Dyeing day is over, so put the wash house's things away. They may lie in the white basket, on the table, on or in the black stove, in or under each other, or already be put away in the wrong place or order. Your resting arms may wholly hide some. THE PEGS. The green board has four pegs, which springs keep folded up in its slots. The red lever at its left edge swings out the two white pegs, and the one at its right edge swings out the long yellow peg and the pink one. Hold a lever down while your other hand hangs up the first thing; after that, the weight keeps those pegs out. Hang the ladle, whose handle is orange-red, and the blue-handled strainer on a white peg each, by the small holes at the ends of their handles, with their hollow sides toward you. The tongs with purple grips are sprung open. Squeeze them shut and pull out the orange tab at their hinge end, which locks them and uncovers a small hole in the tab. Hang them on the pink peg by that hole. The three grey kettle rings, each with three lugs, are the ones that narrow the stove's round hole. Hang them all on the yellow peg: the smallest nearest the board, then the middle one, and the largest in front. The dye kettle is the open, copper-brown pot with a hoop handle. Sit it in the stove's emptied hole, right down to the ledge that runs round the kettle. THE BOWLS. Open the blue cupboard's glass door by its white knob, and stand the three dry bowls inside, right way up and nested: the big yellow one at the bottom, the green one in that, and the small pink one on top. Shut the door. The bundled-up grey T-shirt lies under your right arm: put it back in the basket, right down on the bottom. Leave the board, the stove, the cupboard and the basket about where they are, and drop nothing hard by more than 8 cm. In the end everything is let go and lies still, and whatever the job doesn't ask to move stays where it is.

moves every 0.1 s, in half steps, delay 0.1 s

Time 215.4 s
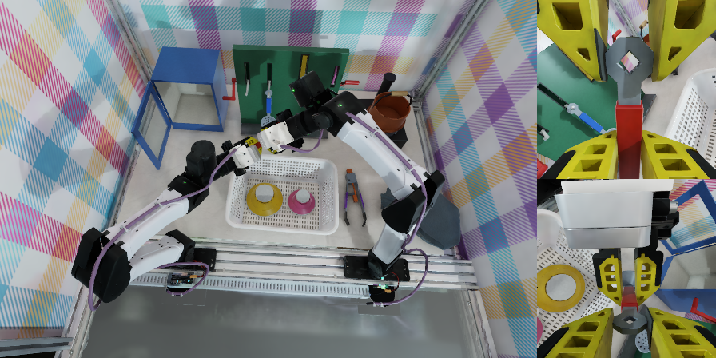C562 R498659364427568508455444569044 L495674368577516562546554429016

R502510498 L500500498
R504514494496498496500 L500502498500500500490
R506514492494498496500 L498504498498500502490
R517506489494498494500 L490510493494496502490
R527500487492498494500 L483514485488494505490
R539490488488506495500 L460502464484486503490
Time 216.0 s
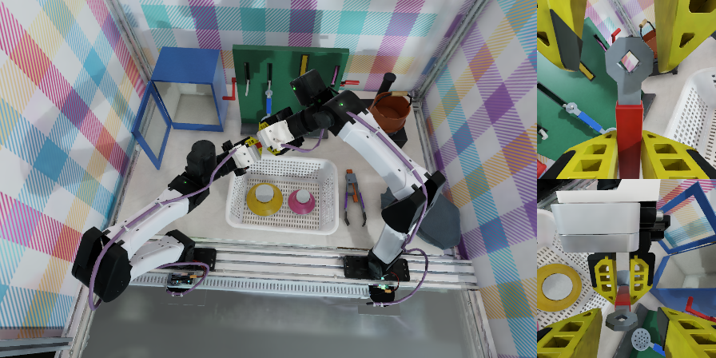C562 R498659364427568508455444569044 L494674368577516562546554429016

R548482490486512495500 L439492447482480501490
R546500496476532493500 L422468460483462487490
R540520496467548490500 L415460482483450479490
R531556486457564486500 L424466538478434467490
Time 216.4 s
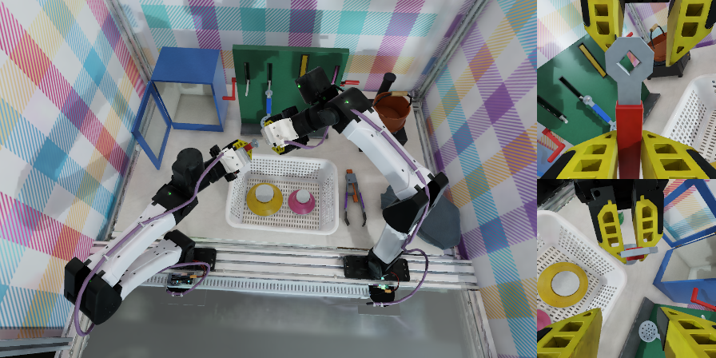C562 R502658365429570510460449576044 L487667361571512569556550434016

R527590485449574483500 L432462580478424457490
R521608481449580483500 L441458607481418447490
R521606483453582486500 L448450619489416440490
R527600485461586488500 L456450614501422438490
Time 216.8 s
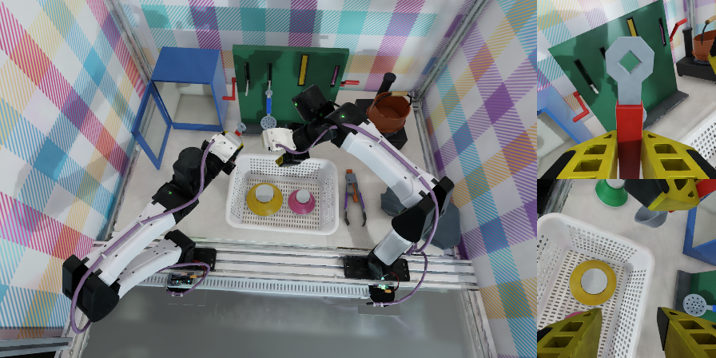C562 R506672360441580513484473595044 L480666372546513588582531452016

R531592484466586492500 L461448606509426437490
R535588482472586493500 L477464597515440445490
R537588480476586493500 L495474592518452451490
R539584478480578493500 L510498584518468463490
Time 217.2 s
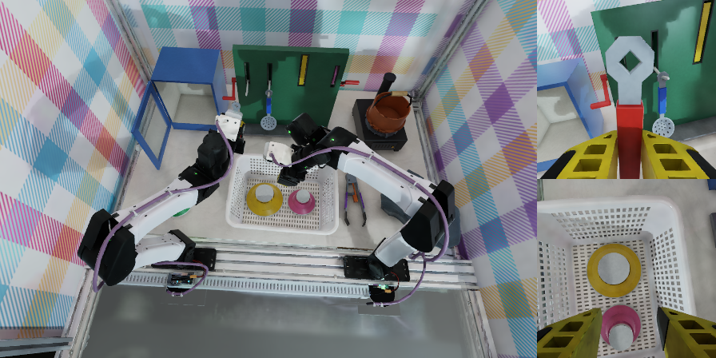C562 R511688355454587517521492597044 L478670390517512598598511481016

R541580478484570495500 L520514575519478471490
R535560484490550495500 L521526567517484479490
R529542486496534496500 L519534563515488483490
R518520495500518498500 L515528559511490487490
